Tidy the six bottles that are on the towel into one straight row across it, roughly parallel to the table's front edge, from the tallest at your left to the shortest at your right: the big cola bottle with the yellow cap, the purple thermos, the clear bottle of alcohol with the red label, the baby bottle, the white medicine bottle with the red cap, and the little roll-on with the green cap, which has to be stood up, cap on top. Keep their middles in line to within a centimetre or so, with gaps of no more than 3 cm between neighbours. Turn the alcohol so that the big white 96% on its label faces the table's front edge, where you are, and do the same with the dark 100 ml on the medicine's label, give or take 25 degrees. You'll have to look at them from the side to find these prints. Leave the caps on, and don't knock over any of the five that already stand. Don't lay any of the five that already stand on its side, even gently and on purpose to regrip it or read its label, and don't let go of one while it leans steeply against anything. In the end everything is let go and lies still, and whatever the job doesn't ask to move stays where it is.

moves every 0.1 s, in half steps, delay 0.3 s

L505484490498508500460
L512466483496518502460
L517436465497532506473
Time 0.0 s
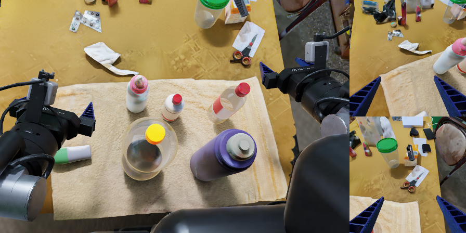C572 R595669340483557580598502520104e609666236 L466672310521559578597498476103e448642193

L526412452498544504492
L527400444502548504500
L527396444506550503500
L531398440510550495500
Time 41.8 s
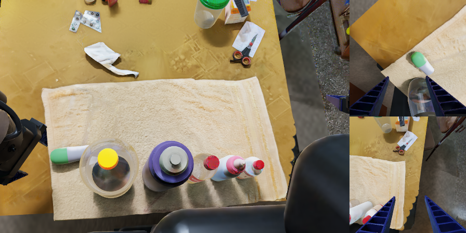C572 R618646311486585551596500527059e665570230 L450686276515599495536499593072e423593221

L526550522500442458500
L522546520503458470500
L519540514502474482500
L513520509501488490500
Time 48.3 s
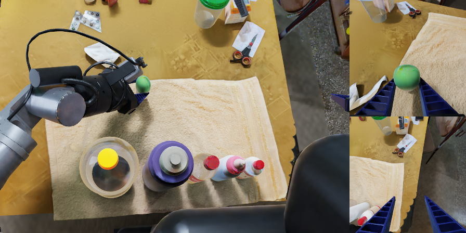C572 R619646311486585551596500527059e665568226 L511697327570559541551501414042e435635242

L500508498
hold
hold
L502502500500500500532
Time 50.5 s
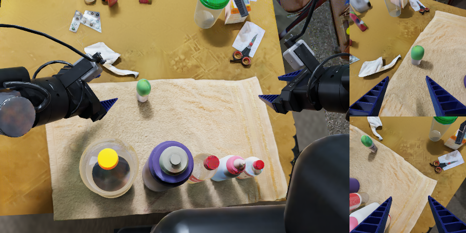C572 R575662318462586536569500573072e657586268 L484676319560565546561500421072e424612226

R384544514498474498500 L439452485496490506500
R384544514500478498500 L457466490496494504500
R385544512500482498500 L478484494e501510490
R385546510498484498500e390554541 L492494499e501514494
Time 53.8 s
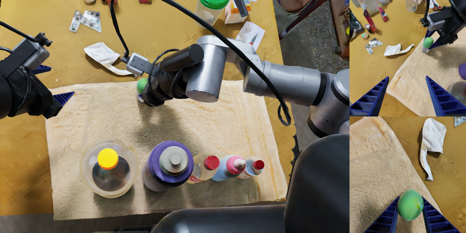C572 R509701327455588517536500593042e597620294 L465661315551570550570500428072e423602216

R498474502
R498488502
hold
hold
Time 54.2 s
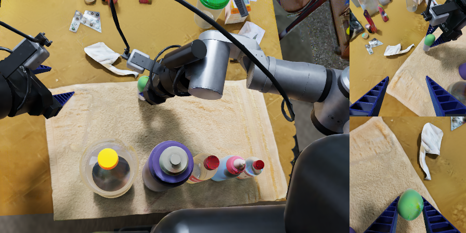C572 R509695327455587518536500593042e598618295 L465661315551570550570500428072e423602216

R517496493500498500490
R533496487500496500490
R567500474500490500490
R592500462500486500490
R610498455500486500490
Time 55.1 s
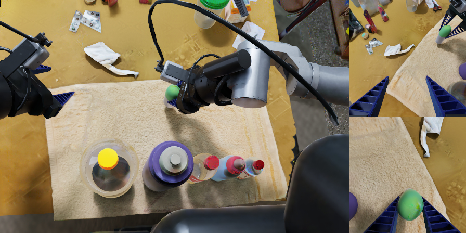C572 R534694319454588513526499597042e624616291 L465661315551570550570500428072e423602216

R617494452
R617494452498502502490
R619496452498504502490
R613496449500508500490
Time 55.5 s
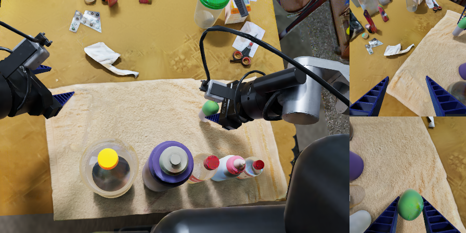C572 R559694309453588511521499598042e647611278 L465661315551570550570500428072e423602216

R611496445500512500490e565444401
R592496440500508500490e548444410
R576498436498508500490
R551500426500496500490
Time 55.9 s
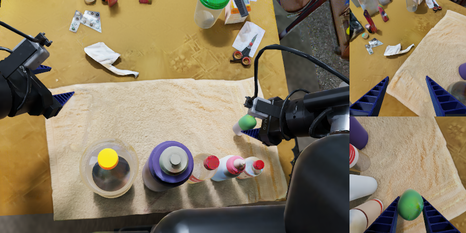C572 R583693300454587514527499596042e662600261 L465661315551570550570500428072e423602216

R540504413498486500490
R519514415498482500490
R508524424498482500490
R500530450498486502490
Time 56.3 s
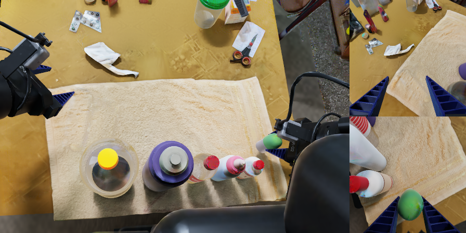C572 R595693285453588513524499597042e668590248 L465661315551570550570500428072e423602216

R500536476
R499532494
R498524496
R500512500
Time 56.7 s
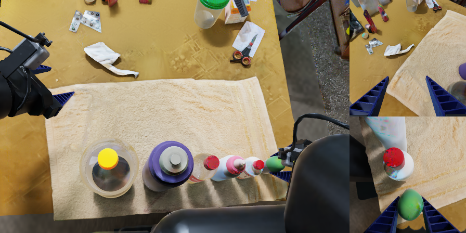C572 R597698275453588508515499599042e669588245 L465661315551570550570500428072e423602216

hold
hold
hold
R500502500500500500531
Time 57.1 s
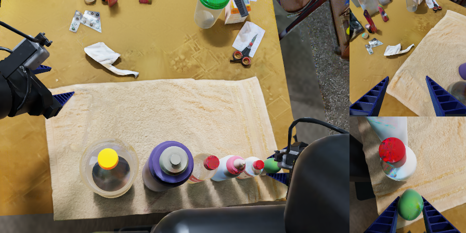C572 R596701275452588508515500599042e669592245 L465661315551570550570500428072e423602216

R500502500500500500531
R502502500500500500527
R500500500500500500508
hold
hold
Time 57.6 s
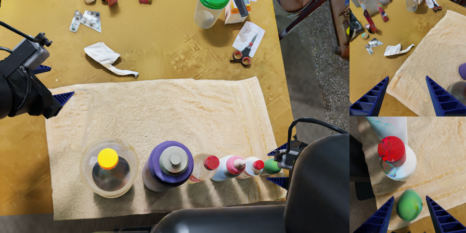C572 R596702275452588508515500599071e669592245 L465661315551570550570500428072e423602216

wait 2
R506488499
R512478497
R522462500
R526452498500500498500
R544446500499504490500
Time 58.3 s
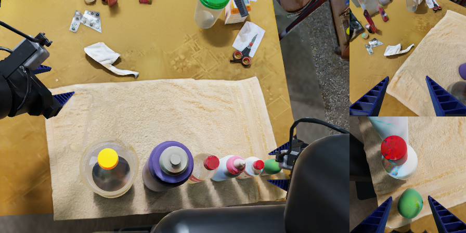C572 R598700274452588507515500599072e669588244 L465661315551570550570500428072e423602216

R554442499499506484500
R561450515498514480500
R560462529498520482500
R549474532497516484500
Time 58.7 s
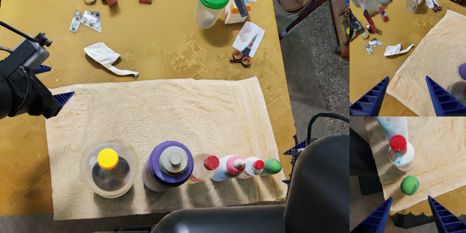C572 R607689273458591507518500598072e667577239 L465661315551570550570500428072e423602216

R542482526497512484500
R519490516499506490500
R505496508
hold
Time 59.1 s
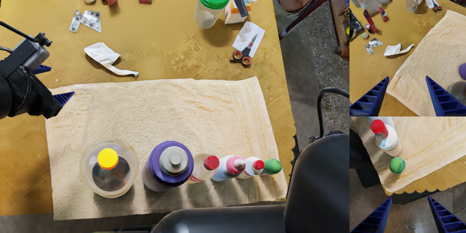C572 R617683278471595508530501596072e665570235 L465661315551570550570500428072e423602216

hold
hold
hold
hold
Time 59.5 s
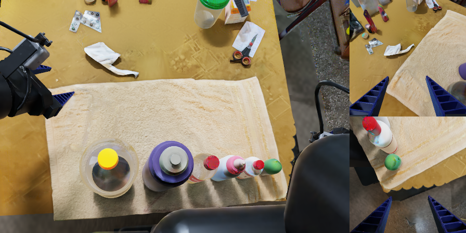C572 R618683279473596508530500595072e665570235 L465661315551570550570500428072e423602216

hold
hold
hold
hold
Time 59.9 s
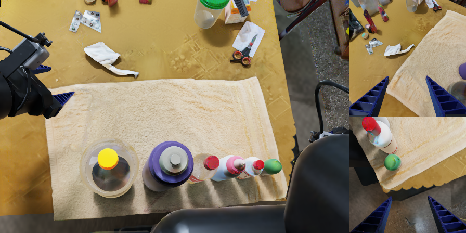C572 R618683279473596509530500595072e665570235 L465661315551570550570500428072e423602216

hold
hold
hold
hold
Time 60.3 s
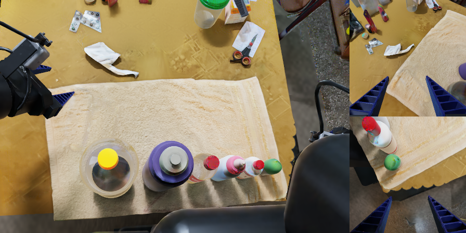C572 R618683279473596509530500595072e665570235 L465661315551570550570500428072e423602216

done
